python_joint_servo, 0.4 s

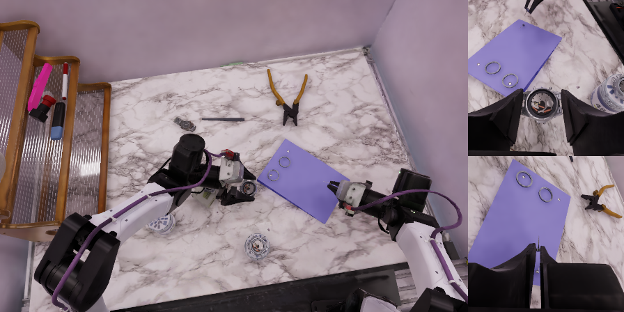R joints -23 77 36 -18 -62 -88, 309 -286 99, 56 73 -40, 80 -35 48, 5. L joints -34 113 66 18 62 24, 311 -71 116, -14 -96 -23, -99 14 2, 49. Camera 74 -24 891, 39 -1 -92, -6 -100 -1
right.servo_j([-0.398, 1.350, 0.623, -0.306, -1.088, -1.543])
right.gripper.move(0.005)
left.servo_j([-0.590, 1.967, 1.159, 0.313, 1.077, 0.421])
left.gripper.move(0.049)

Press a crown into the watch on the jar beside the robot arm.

right.servo_j([-0.373, 1.249, 0.528, -0.120, -1.115, -1.484])
right.gripper.move(0.000)
left.servo_j([-0.665, 2.178, 1.514, 0.168, 1.123, 0.451])
left.gripper.move(0.008)
